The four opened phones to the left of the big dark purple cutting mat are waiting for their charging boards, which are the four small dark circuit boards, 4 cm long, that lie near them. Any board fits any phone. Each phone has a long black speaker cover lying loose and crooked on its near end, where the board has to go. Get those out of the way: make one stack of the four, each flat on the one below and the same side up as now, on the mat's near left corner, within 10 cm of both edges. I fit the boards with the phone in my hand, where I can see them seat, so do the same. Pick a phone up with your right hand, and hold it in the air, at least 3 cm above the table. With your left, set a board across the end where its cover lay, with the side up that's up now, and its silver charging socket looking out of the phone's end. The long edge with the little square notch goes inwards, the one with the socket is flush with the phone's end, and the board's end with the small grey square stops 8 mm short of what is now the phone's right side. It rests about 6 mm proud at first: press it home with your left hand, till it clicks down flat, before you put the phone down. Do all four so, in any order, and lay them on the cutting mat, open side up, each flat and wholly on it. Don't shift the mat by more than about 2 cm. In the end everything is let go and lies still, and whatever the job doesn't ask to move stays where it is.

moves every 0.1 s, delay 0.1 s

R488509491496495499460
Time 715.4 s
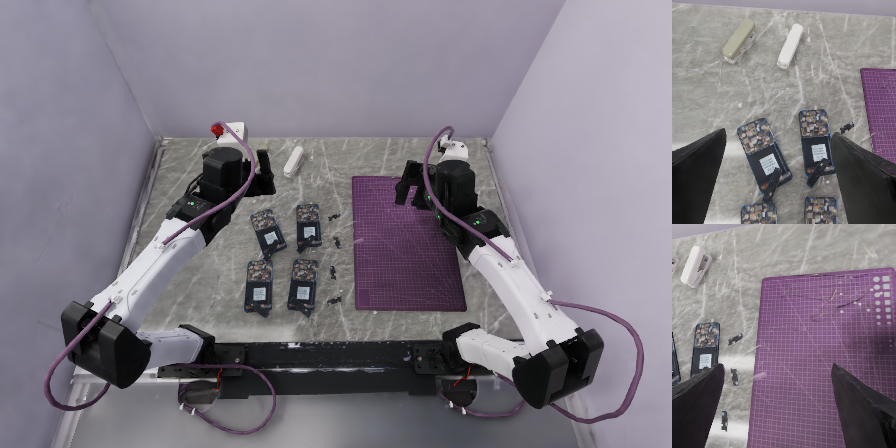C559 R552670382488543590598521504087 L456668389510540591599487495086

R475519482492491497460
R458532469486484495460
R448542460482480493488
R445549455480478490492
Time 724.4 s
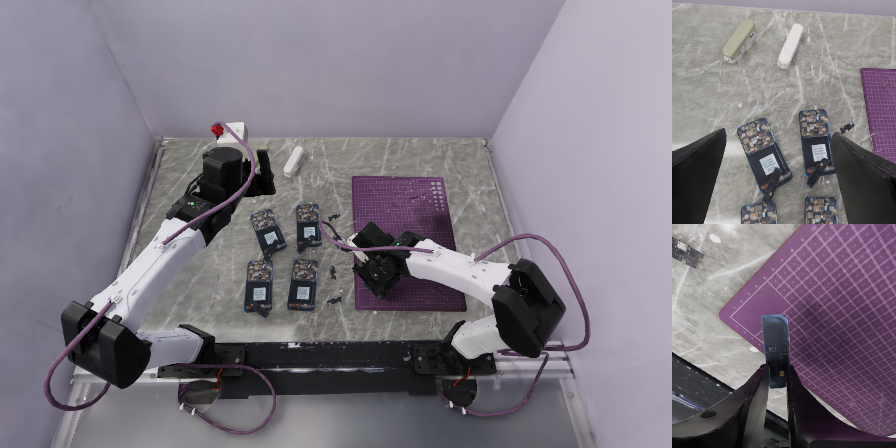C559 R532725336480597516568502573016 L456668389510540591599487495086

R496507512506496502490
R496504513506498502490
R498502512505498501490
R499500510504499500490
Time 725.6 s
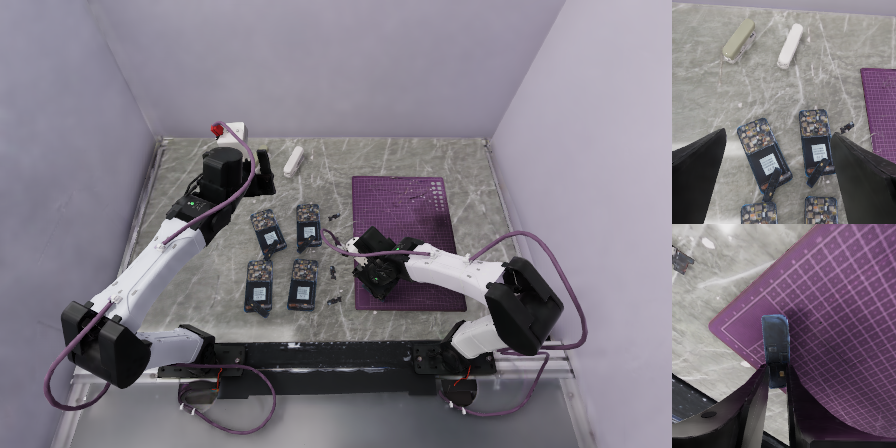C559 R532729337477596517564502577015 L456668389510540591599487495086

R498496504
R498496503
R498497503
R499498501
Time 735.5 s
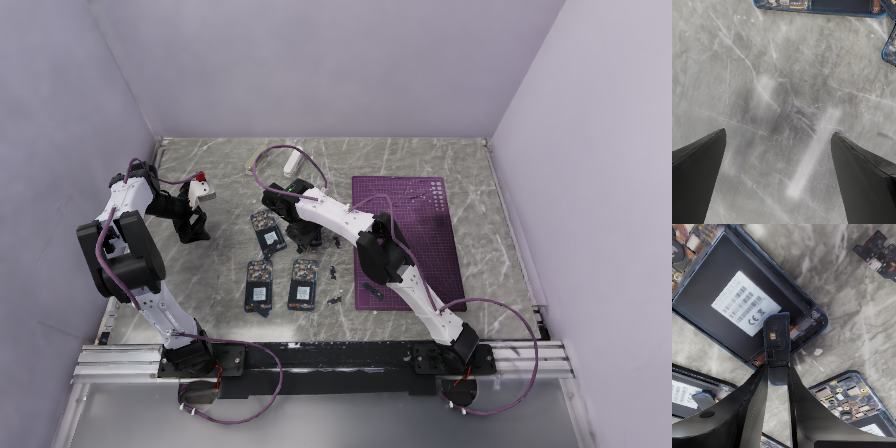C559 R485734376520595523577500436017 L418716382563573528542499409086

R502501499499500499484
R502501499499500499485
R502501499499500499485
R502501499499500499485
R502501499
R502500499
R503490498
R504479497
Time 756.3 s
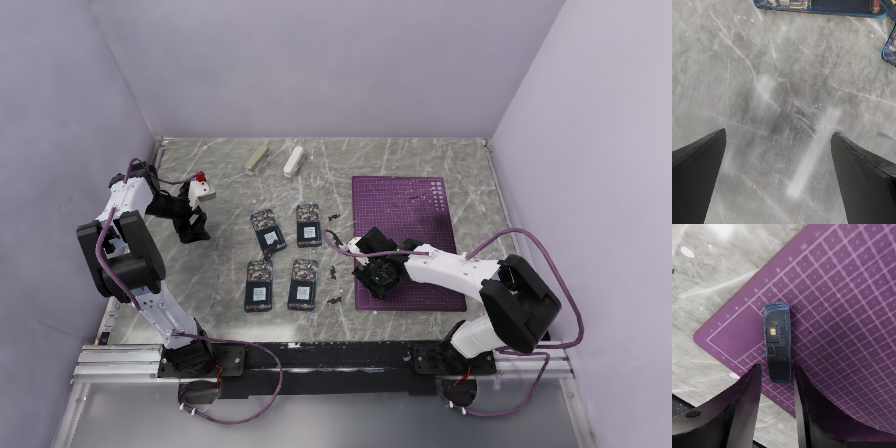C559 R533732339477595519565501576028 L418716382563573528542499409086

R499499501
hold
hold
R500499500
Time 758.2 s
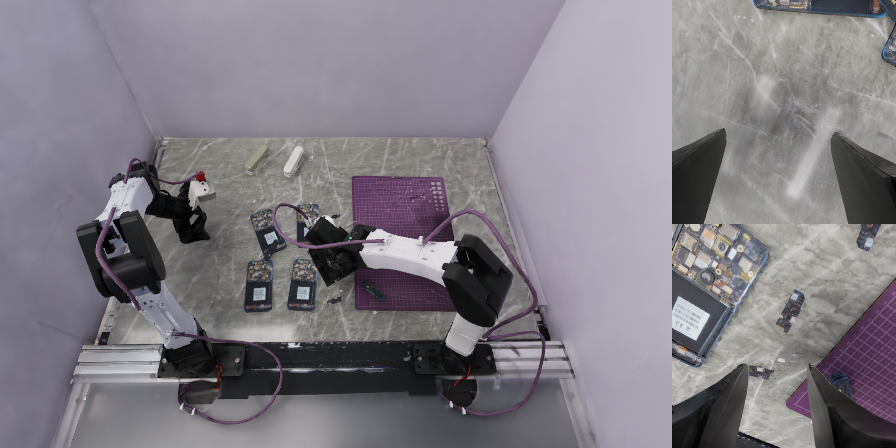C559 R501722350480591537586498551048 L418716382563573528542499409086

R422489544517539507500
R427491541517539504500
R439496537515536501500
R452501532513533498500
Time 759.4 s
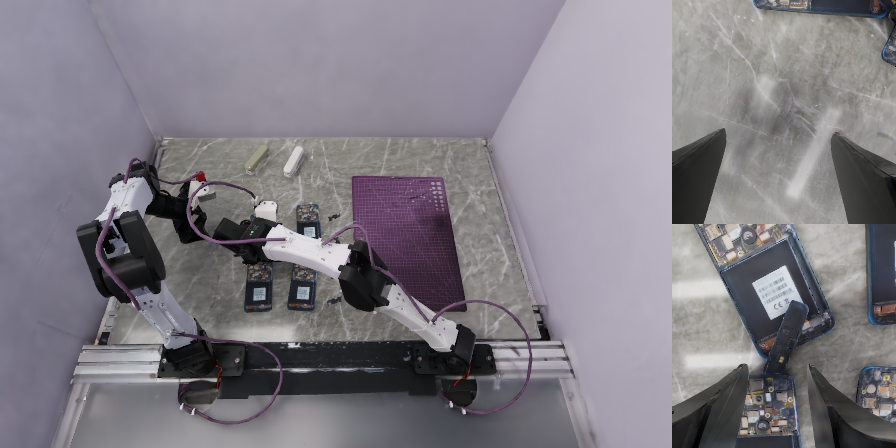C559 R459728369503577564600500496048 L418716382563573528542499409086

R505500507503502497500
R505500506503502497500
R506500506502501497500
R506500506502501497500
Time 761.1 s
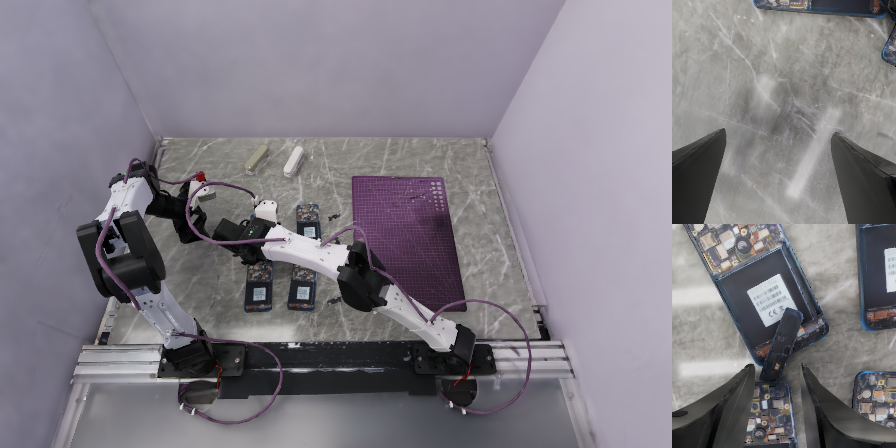C559 R460728370506575566600497494037 L418716382563573528542499409086

R500513504
R500513503
R501514503
R503514502
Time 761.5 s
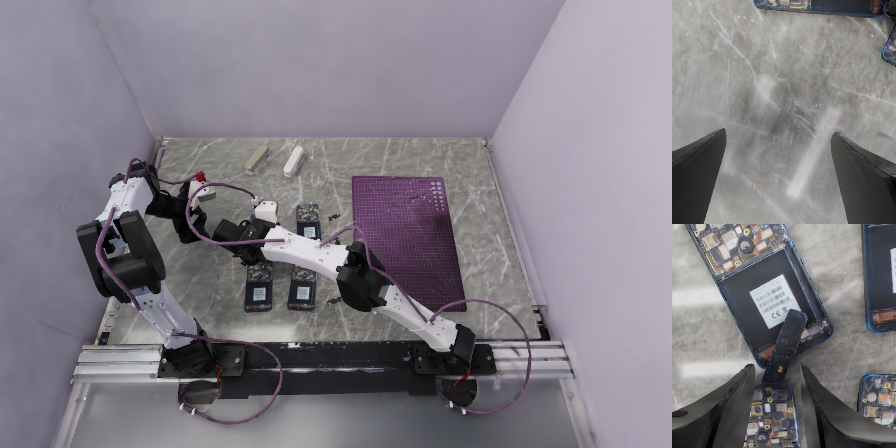C559 R459729370505575566600498494037 L418716382563573528542499409086

R503513502
R503512502
R502509502
R502507503
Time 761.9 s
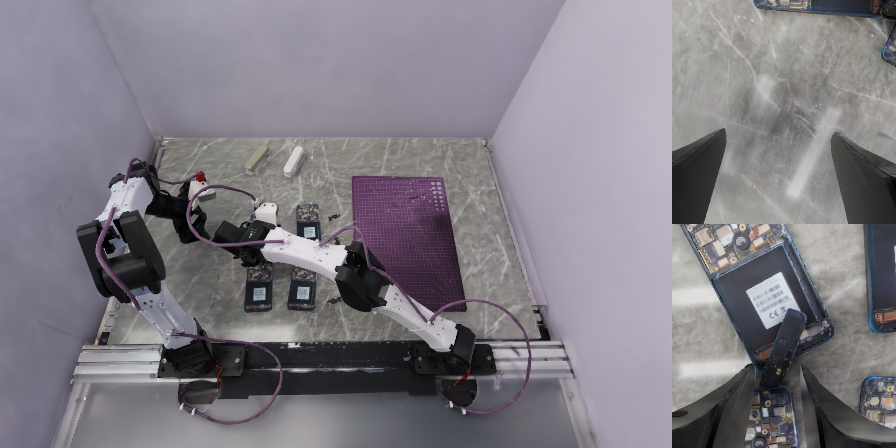C559 R459731370506575566600498494037 L418716382563573528542499409086

R502507503
R502507502
R502505502
R501503502
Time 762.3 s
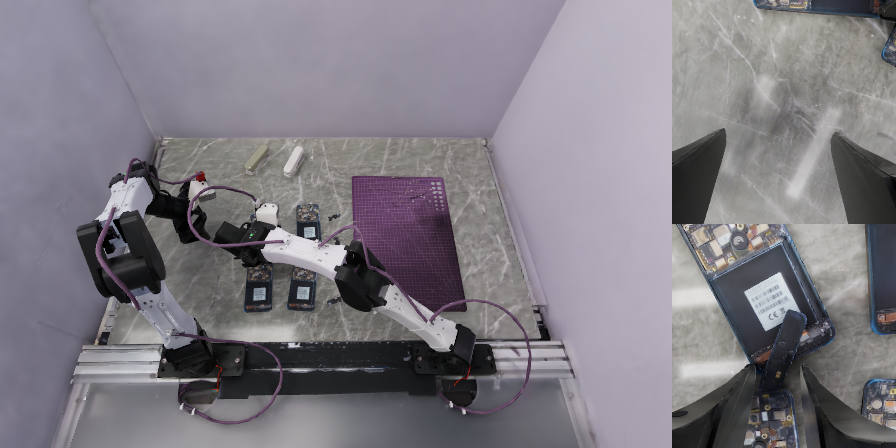C559 R460732371506575566600498494037 L418716382563573528542499409086

hold
hold
R501502499
R501502499
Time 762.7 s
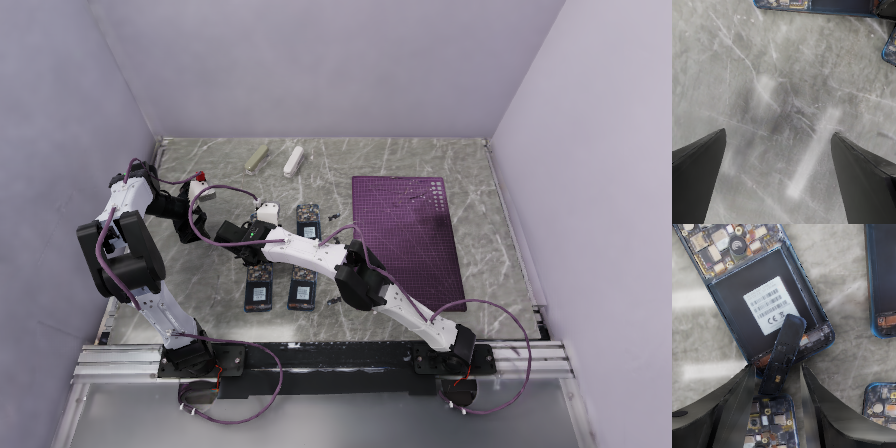C559 R460733371506575566600499493037 L418716382563573528542499409086

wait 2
R501501499499501499486
R501501499499501499486
R501500499499500499489
R501499499
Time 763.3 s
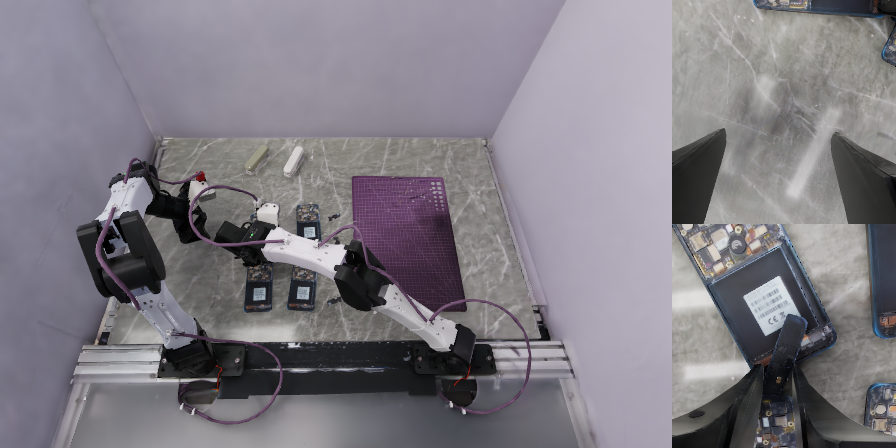C559 R459733371506575566600499492024 L418716382563573528542499409086

R502499498
R502499499
R501499499500500499476
R501499499500500499476
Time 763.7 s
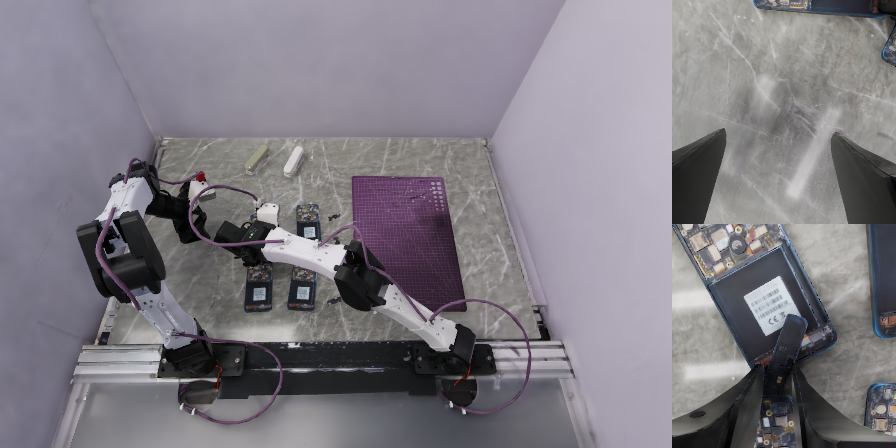C559 R459733371506575566600499492020 L418716382563573528542499409086

R500499499500500500485
R500499500500500500485
R500499500500500500485
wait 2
R502491498
R505483497
R509470494
R513456491
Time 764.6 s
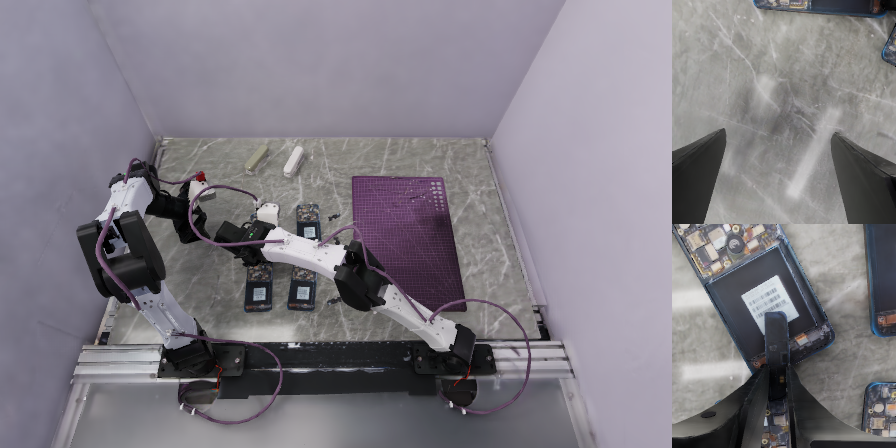C559 R460733371507575566600498492016 L418716382563573528542499409086

R515453491 L501500500
R510451492501499503490 L503500500
R515456491502494506490 L518500500500501500475
R523465488502490506490 L532501499500501500475
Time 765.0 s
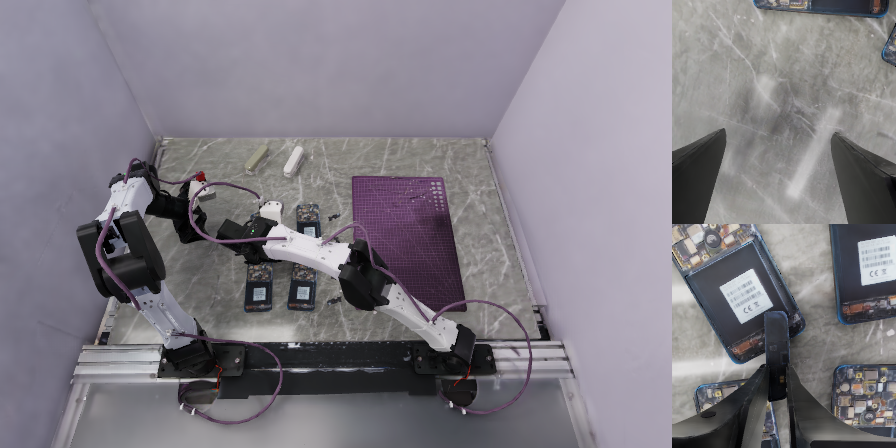C559 R465728369511576564599492492016 L418716382563573528542499409083

R541471480502481507490 L557501498500502500482
R543467480503474512490 L573499498501503500500
R547467479503468515490 L580497502502502501500
R543465481503464518490 L580497505
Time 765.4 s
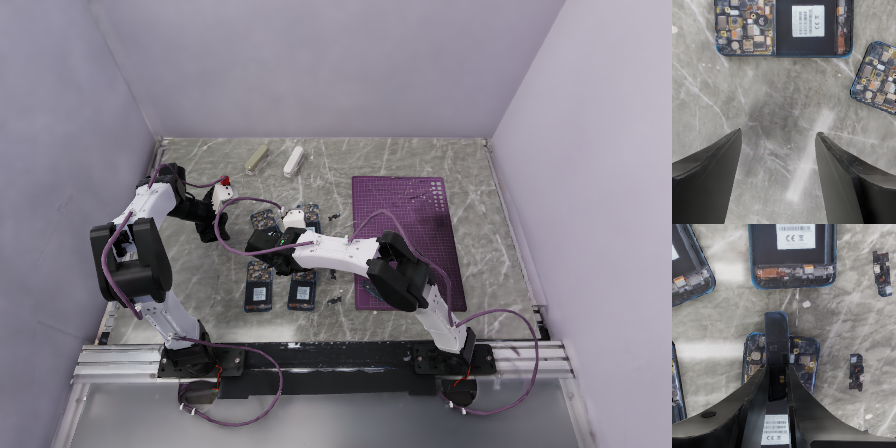C559 R487727359508578562598484507016 L436717379566572522535496407061

R540469481503462518490 L578499507502498502500
R542474478503460516490 L577500508502496501500
R544478476503459514490 L577499509503496501500
R546480474503458513490 L577500510503495501500
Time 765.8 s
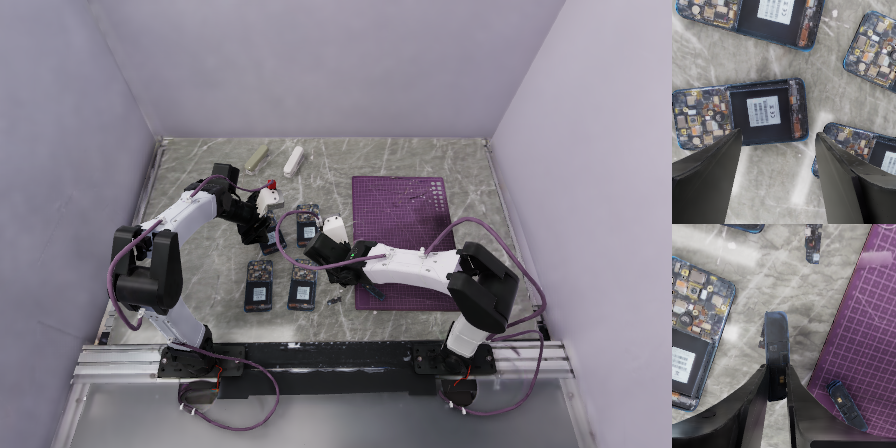C559 R510722351485580558593491536016 L463717377566573517529497404061

R544483473503459511490 L579502510502496501500
R542487473503459510490 L580504512501496500500
R526497477503465508490 L581502517503495500500
R516509480502471506490 L581499519504495499500
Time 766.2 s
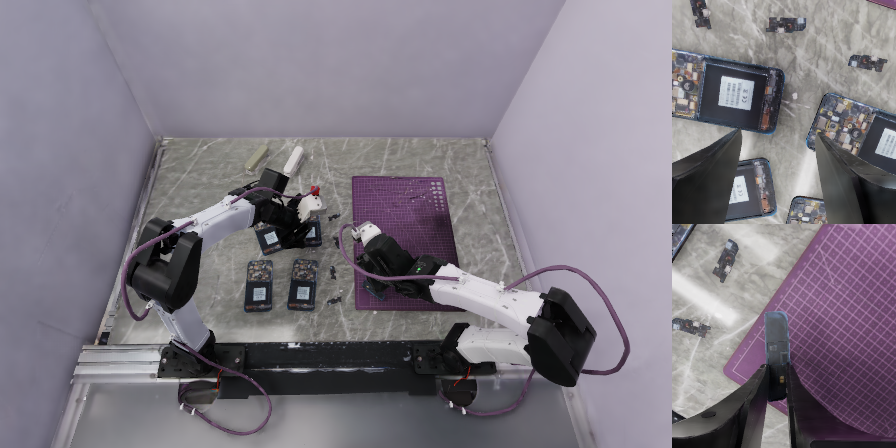C559 R530718345463577551580497561016 L488719375566574513525495403061

R501517484501478504490 L567502518505495499500
R493520489500484504490 L553507518505495498500
R487510496502489507490 L529513517504494499500
R484503502504492509490 L516514516504494499500
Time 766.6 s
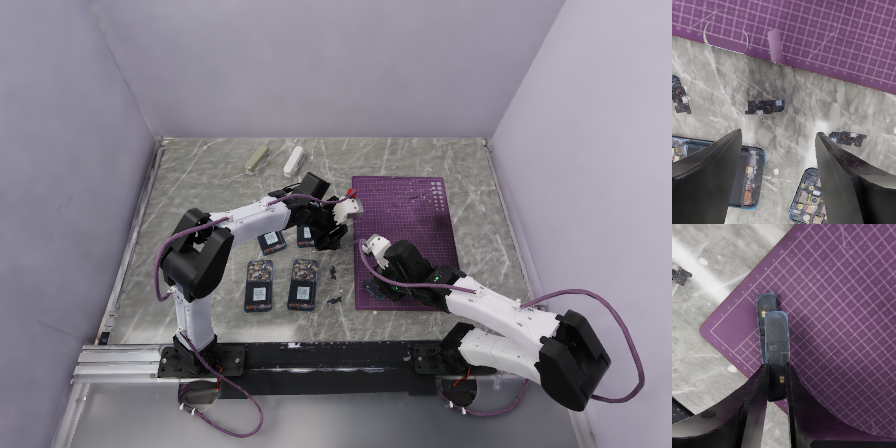C559 R536724340458580543569498572016 L508722375565575512523496403061

R484498503505494509490 L509509517505495498500
R485495504505494509490 L508504516506496498500
R486494503504495508490 L507503513505497498500
R487494502504495508490 L505504510504497499500
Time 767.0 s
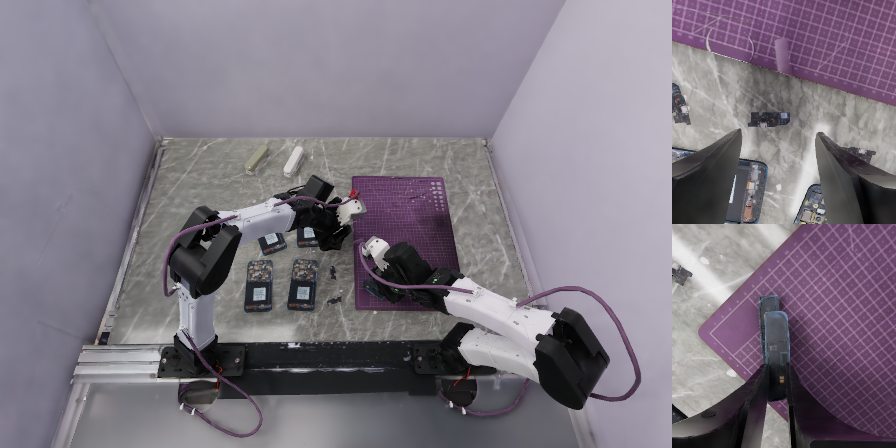C559 R535726340456579543568498573016 L509724377565574515526497403061

R488495502503495507490 L505505509503497499500
R488495502503495507490 L504505508502497500500
R489495502503496507490 L503506507502498500500
R490495503503497506490 L503506506
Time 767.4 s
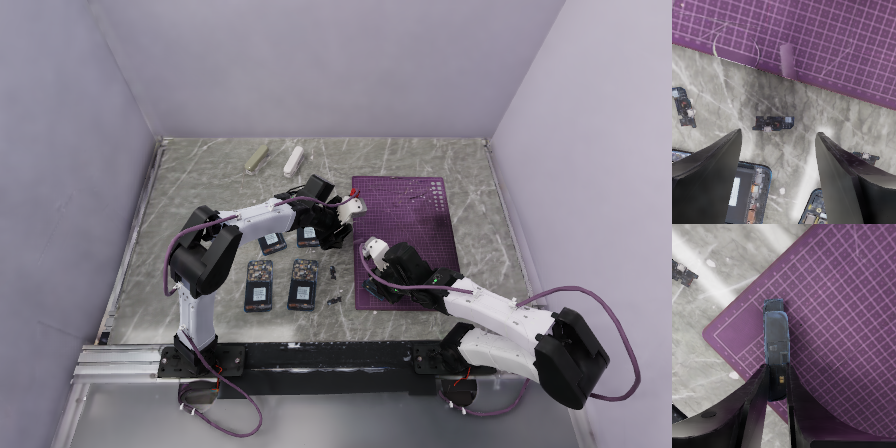C559 R534726340454578542566499575016 L510724378566574517527498404061

R493495503503498504490 L503502504
R495494503502499503490 L502499503
R498496502 L502497501
R500498501 L501498500
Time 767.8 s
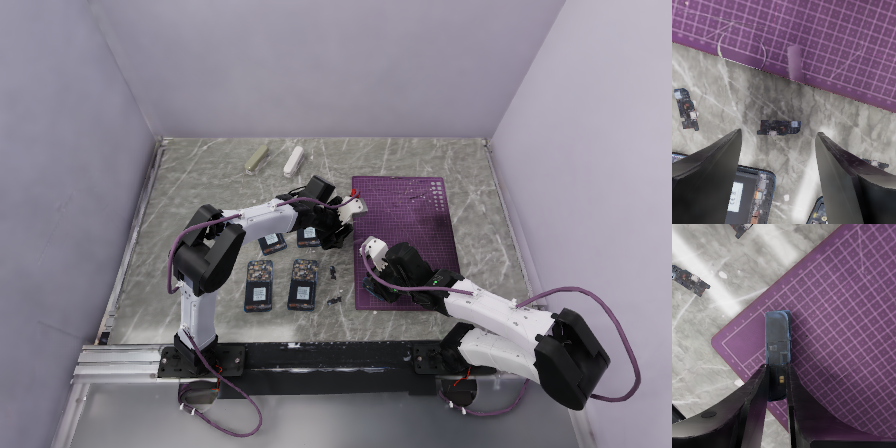C559 R532725340449575542564500577016 L510726379565573518528499404061

L501498499
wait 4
L499503500
L499507500
L498513499500499500500
L497518499
L496522498
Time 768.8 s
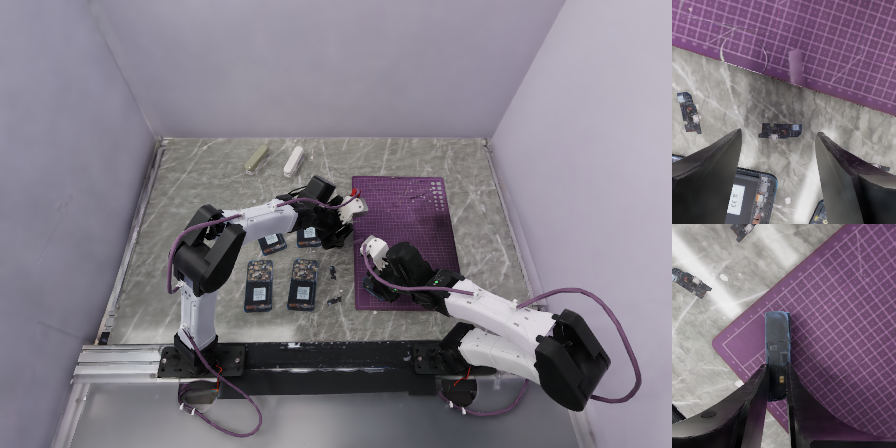C559 R532724340449575542564500577016 L511726380566573519528500404061

L496523498
L497520499
L497516499
L497514499
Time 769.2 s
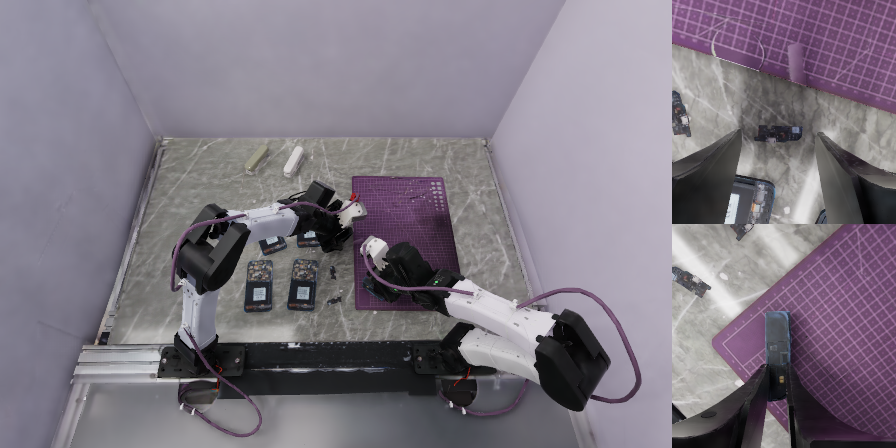C559 R532724340449575542564500577016 L511730379566573519528500404061

L497513499
L496513498
L496513497
L495512497
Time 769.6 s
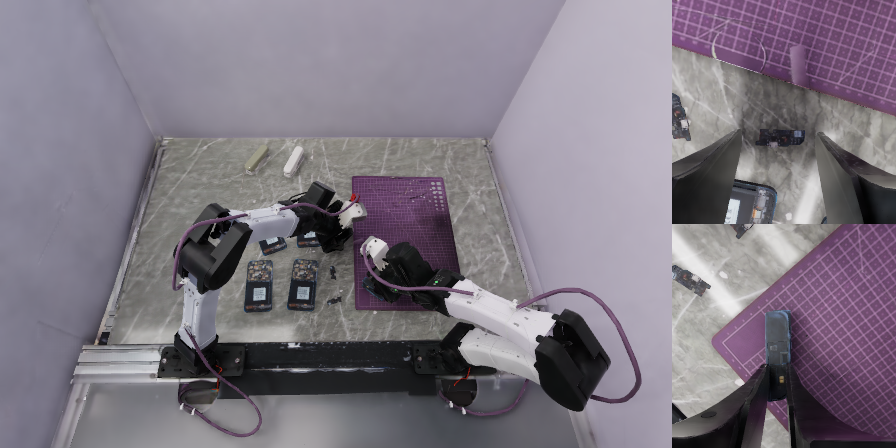C559 R532725340449575542564501577016 L511731380566572520528500404061

L496510497
L496510497
L495510497
L496509497
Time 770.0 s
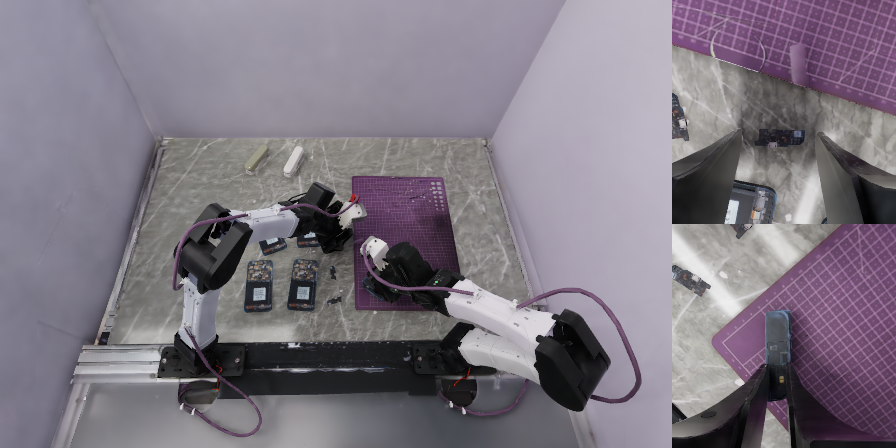C559 R532725340449575542564501577016 L511732379566572520528500404061

L497506499
L499502501
hold
hold
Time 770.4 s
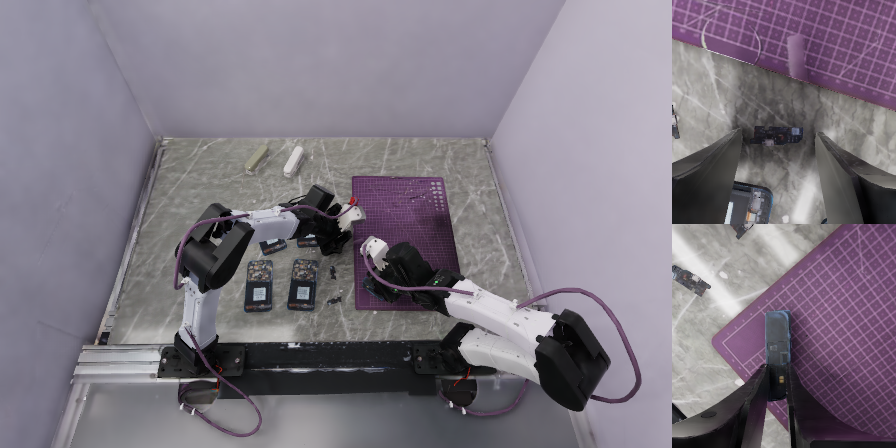C559 R532724340449575542564501577016 L510734379565573519528499404061

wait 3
R500503500 L499501500
R501506499501500501490
R501510499502501502490
R502513499502501502490 L500502499
R503516498 L500502499500500500478
R503516497501500502490 L500502499500500500478
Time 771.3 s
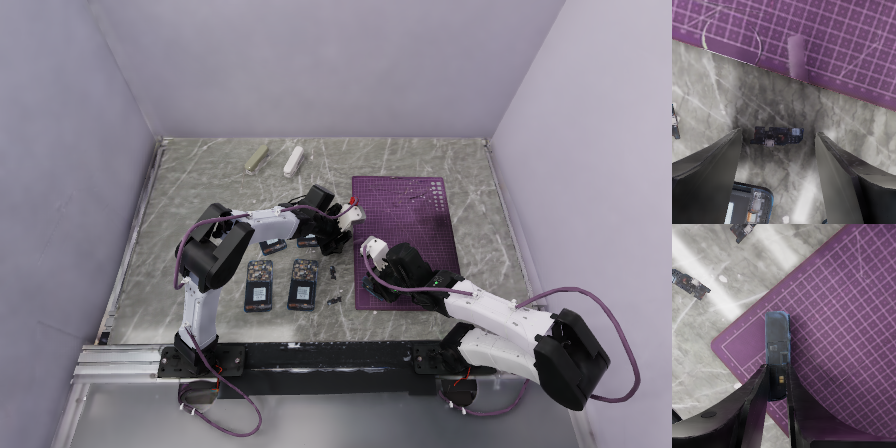C559 R532725340448574543564500577016 L510734379566573519528500404058

R502514498 L499502500500500500479
R502513498 L499502499500500500494
R502512497 L499502499500500500495
R502510497 L499502498500500500495
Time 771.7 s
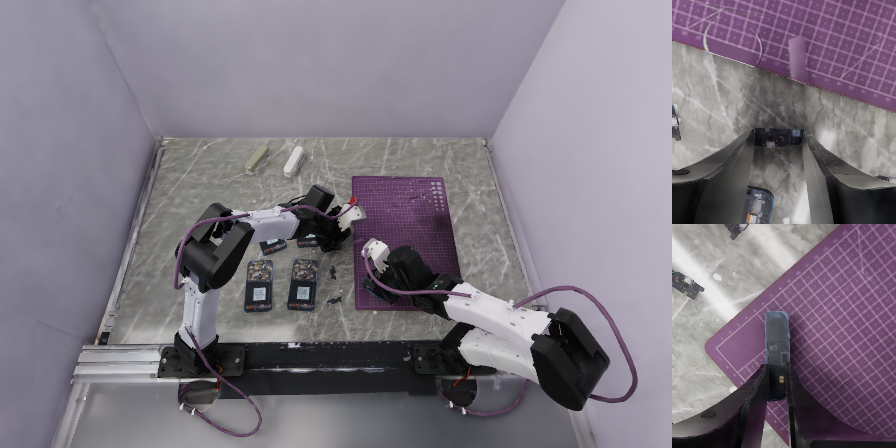C559 R532727341448573544565500576016 L511734379566573519529500404041

R502510496 L498499498499500501505
R503510496 L498497498
R503510496 L497483498
R503509496 L497470498
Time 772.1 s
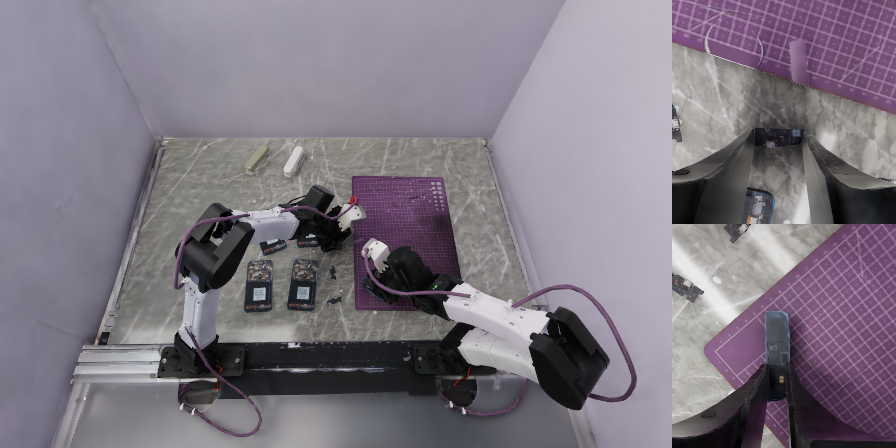C559 R532728341447572545565500576016 L511734379566572520529500404041

R501504498 L497457498
R500501499 L499445499
R499499500 L499444500
L498447502505499496500
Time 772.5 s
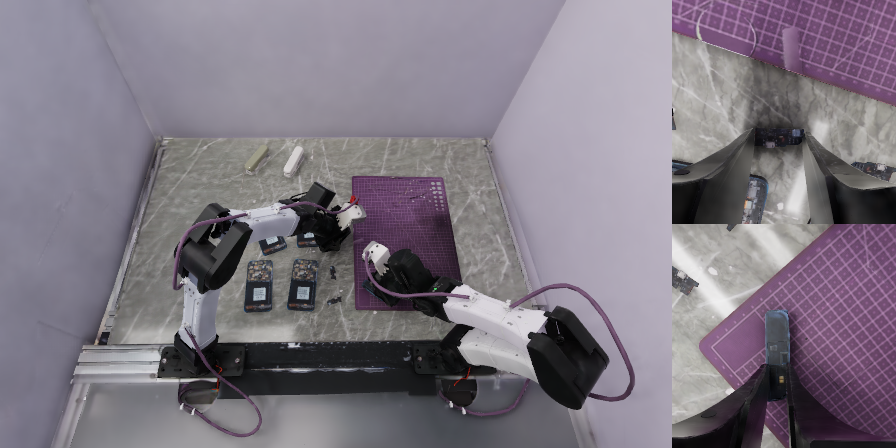C559 R532730340448573544565500576016 L509731378563576516529496404040

L481456495505495496500
L465464487504492497500
R500500499500500500514 L443469477503487498500
R500500499500500500514 L430469477504483497500
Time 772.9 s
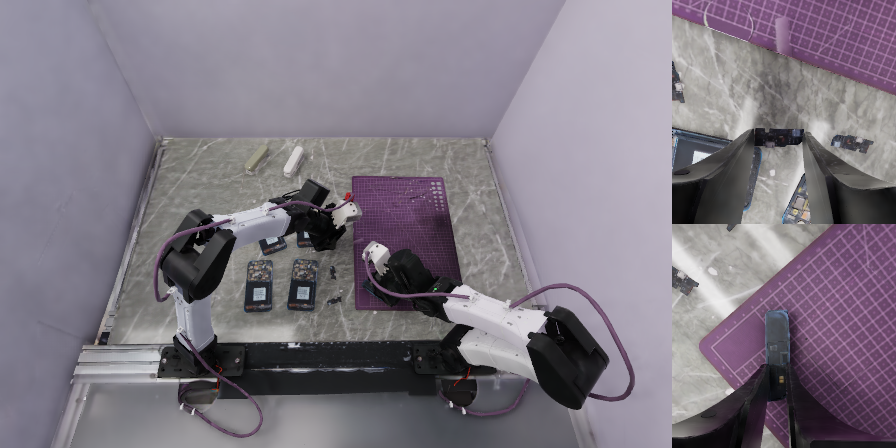C559 R532730340448573544565500576016 L503725373562576518532497405040

R500500499500500500513 L425468478505480496500
L425468478506480496500
R500492500 L427471478506480496500
R500485500 L425476474505481498500
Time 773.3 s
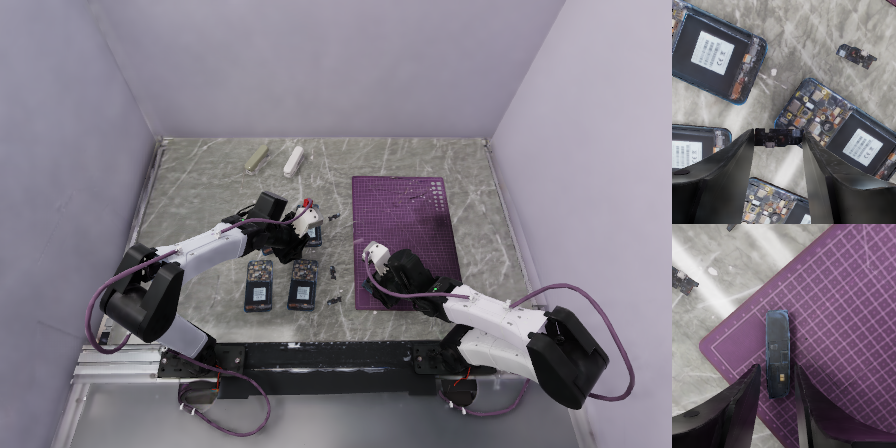C559 R532730340448573544565500576028 L479719364558575531549498413040

R500476500 L424482470503482499500
R499468501 L424486467501483500500
R495471502499502499540 L437492469500487500500
R493480501497503497540 L451498470498492500500
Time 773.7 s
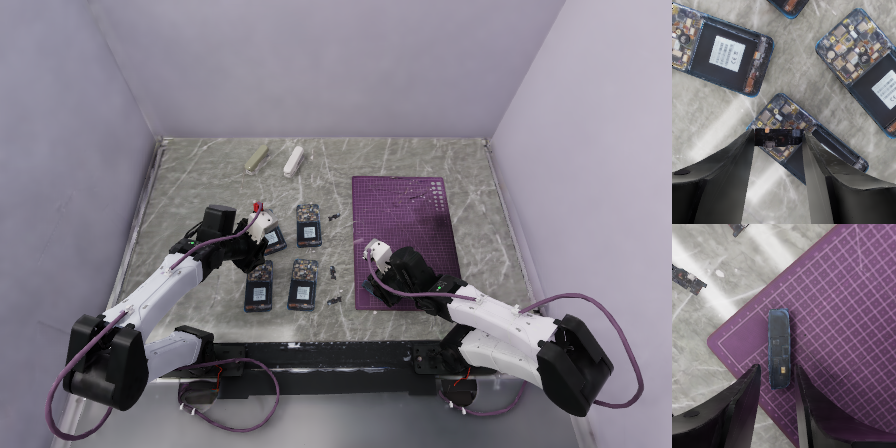C559 R532725340447572545565500576034 L454714358549572548569501428040

R484493500491510491540 L475503477
R474499500487517486520 L490505483498503499500
R462499504482526482515 L501502489499506498500
R458499507480533480506 L503498493501505498500
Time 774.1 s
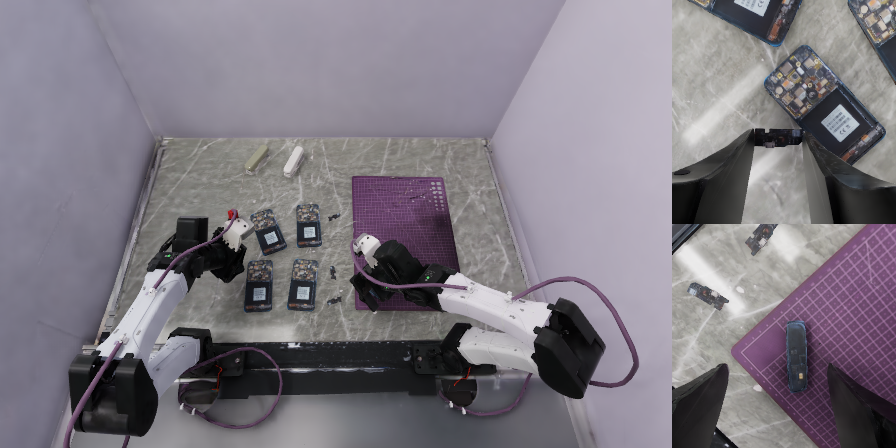C559 R525722339454579540568502573083 L444716352545574550575500434040

R459498507477538481500 L503494497502504498500
R461498505476539481500 L503493498502504498500
R465501500473539482500 L503493498502503498500
R468503495470538481500 L503493498502503498500
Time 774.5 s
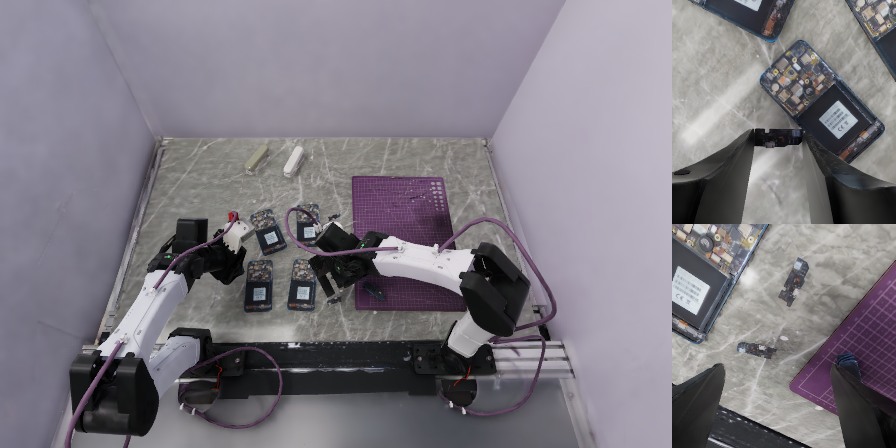C559 R506722344478593530587504549086 L444716351546574549574499433040

R469503490467536483500 L502493498502503499500
R468501486464535486500 L502494499
R472502483465533489500 L501496500
R477503482466530490500 L500497501
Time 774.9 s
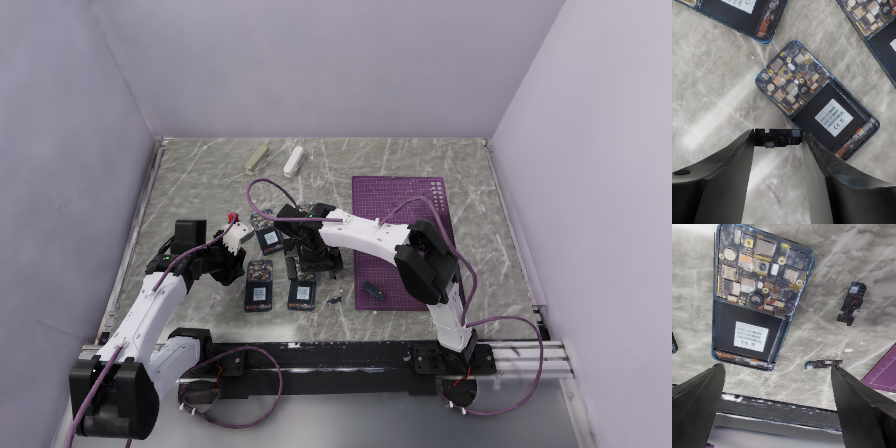C559 R489724346493599508598505518086 L444715350548573548572499431040

R491508483474523491500 L500497502
R500513484480516492500 L500497503
R508514485486510493500 L500497503
R508514488491506494500 L500497503
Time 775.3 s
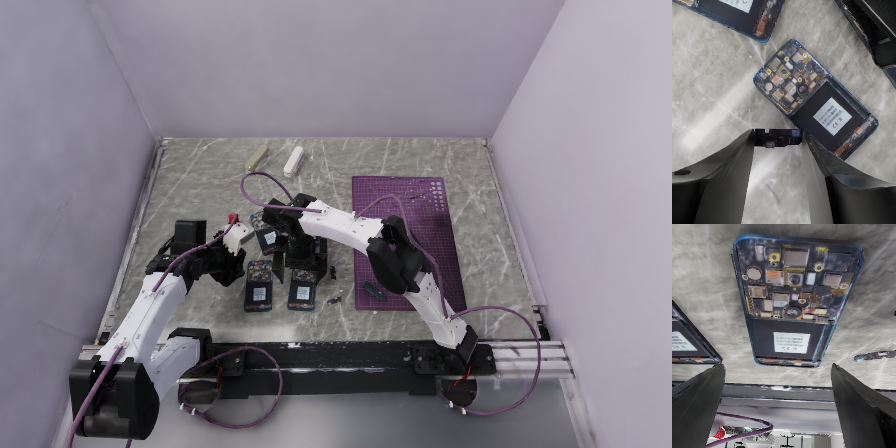C559 R482729344496599489600503497086 L445715350548574548572499430040

R508512492493504495500 L500497503
R509512493495503495500 L500497503
R510510494495502495500 L500497503
R510508494495501495500 L500498502
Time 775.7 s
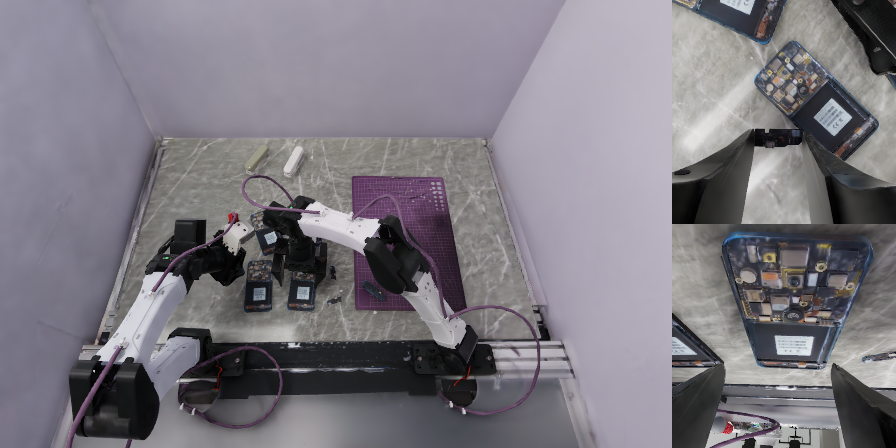C559 R482731343496599486600503494086 L445715350548573548572499430040

R509506495496501495500
R509505495496501495500
R509505495496501495500
R510506495496501495500
R509505495496501495500
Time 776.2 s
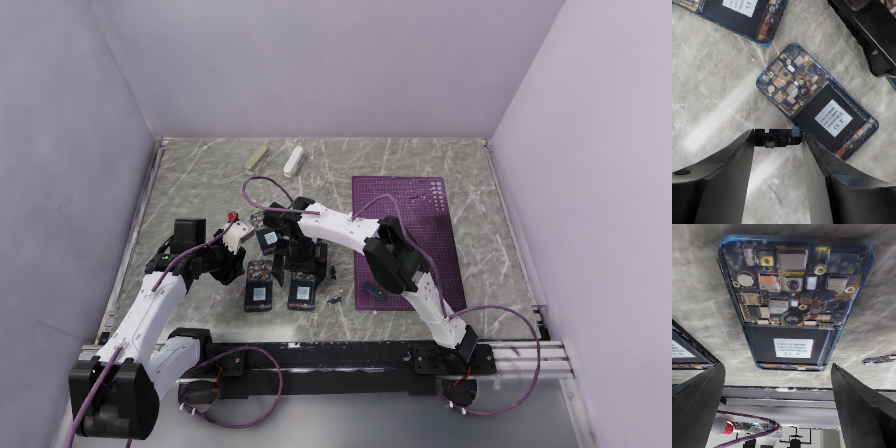C559 R482731343496599486600503494086 L445714351548573549572499430040

R509503496496501496500
R507500496497501497500
R504498498
R502498499
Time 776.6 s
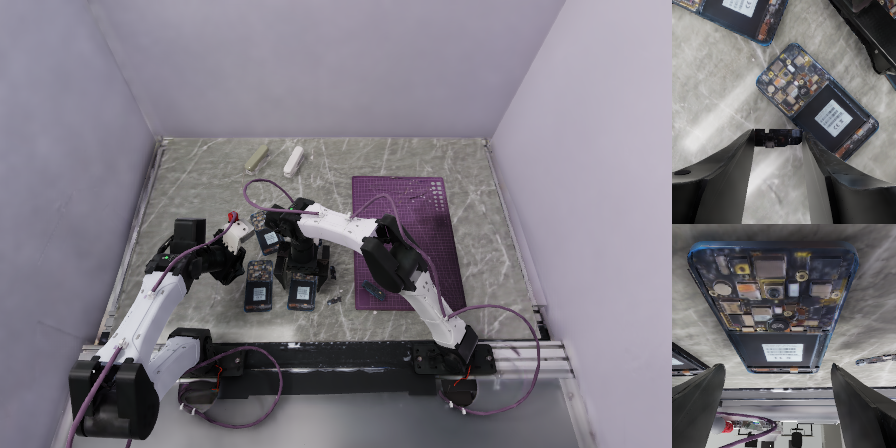C559 R484733342500598482600499493086 L445714351548573549572499430040

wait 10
R499501500
R499503500
R499506499
R499508499
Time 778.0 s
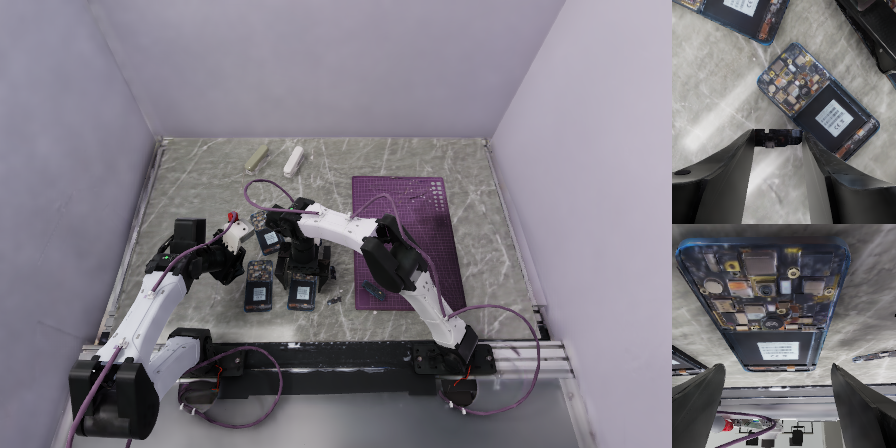C559 R485733342501598481600498493086 L444715351548573549572499430040

R498509499
R497508500
R496507500
R497508500
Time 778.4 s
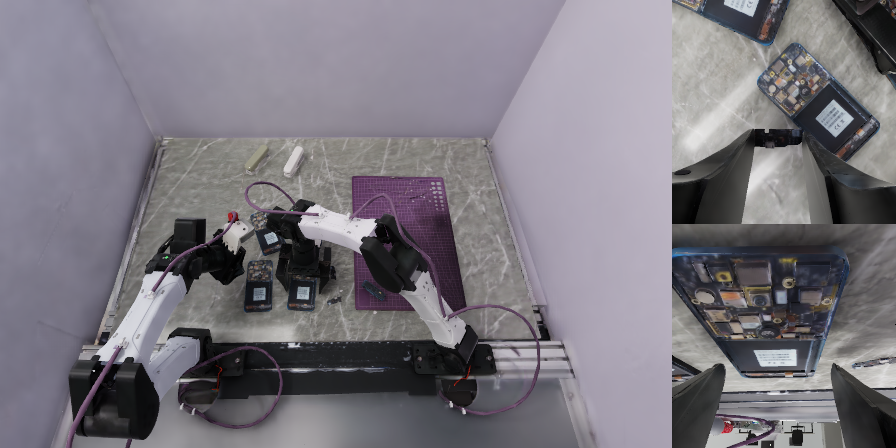C559 R485734342501598481600498493086 L444715351548573549572500430040

R497507500
R498507500
R498506499
R498506499
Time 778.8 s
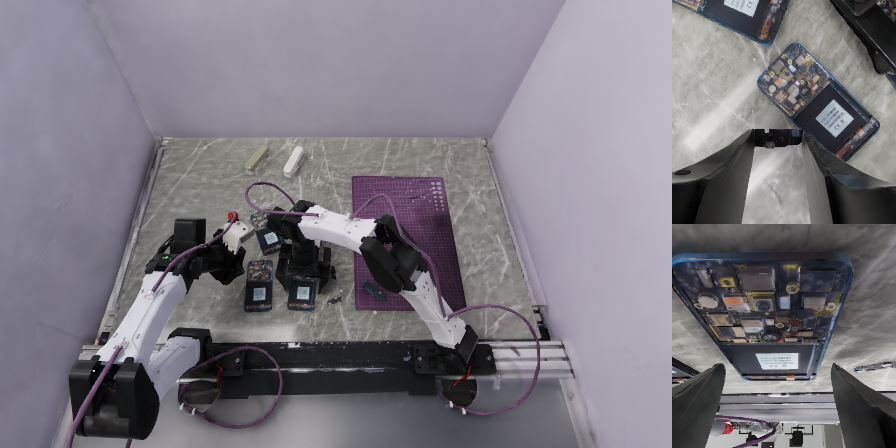C559 R485735342500598482600499492086 L444715351548573549572500430040

R499506499
R498505499
R499505499
R499504499
